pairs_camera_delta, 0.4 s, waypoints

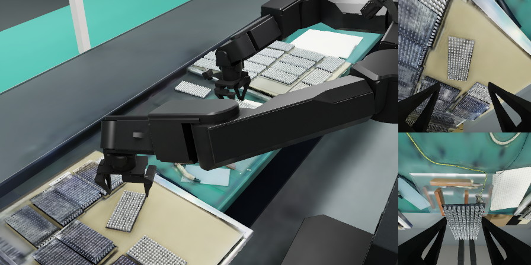R 115 -95 1362, 16 85 51, 57 -50 65, 68. L -176 146 1065, 0 80 60, 100 5 -7, 92. Camera 892, 0 -79 -61

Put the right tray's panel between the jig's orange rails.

R: position x=-11 y=+36 z=-17 rotation rx=-0.8 ry=+1.3 rz=+0.3 grip=-12 | L: position x=-8 y=+0 z=+19 rotation rx=+0.1 ry=+4.7 rz=+3.6 grip=+1
